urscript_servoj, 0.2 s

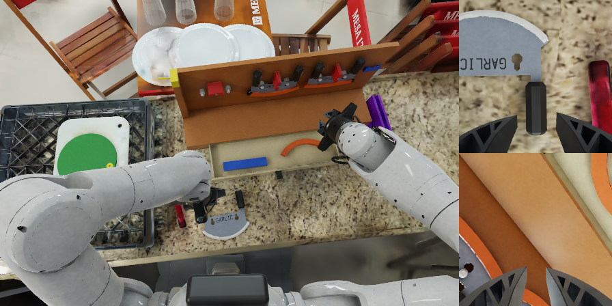R joints 73 -45 -90 -116 -99 -20 -6, 495 -286 187, 64 10 -77, -69 52 -50, 16. L joints -58 -80 59 -126 -35 -18 -36, 251 76 85, -12 -3 -99, -18 98 0, 41. Camera 137 4 974, 30 -1 -95, 0 -100 1
servoj([1.2702, -0.7922, -1.5627, -2.0159, -1.7202, -0.3414, -0.0982]) # right
rq_move(209) # right
servoj([-1.0094, -1.3929, 1.0220, -2.1925, -0.6154, -0.3140, -0.6345]) # left
rq_move(138) # left

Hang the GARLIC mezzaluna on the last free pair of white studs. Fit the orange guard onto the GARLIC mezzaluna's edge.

servoj([1.2044, -0.9475, -1.5286, -1.9561, -1.9100, -0.2837, -0.3136]) # right
rq_move(190) # right
rq_move(136) # left
